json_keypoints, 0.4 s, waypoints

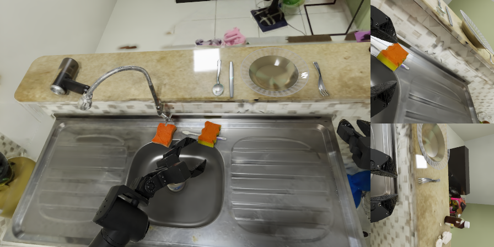R 556 -330 397, 88 -4 -48, -5 -100 0, 30. L 547 81 234, 69 -57 -44, -71 -44 -55, 69. Camera 176 1 979, 54 16 -83, 9 -99 -13
{"right": {"points": [450.9, -325.6, 453.8, 557.6, -305.4, 396.8, 555.2, -355.4, 396.7]}, "left": {"points": [463.8, 149.1, 287.6, 515.3, 61.4, 210.0, 578.5, 100.2, 258.7]}}

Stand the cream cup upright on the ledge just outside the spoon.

{"right": {"points": [450.9, -325.5, 453.6, 557.5, -305.3, 396.6, 555.1, -355.5, 396.4]}, "left": {"points": [394.0, 232.2, 200.8, 447.7, 128.3, 138.5, 519.3, 211.2, 163.0]}}
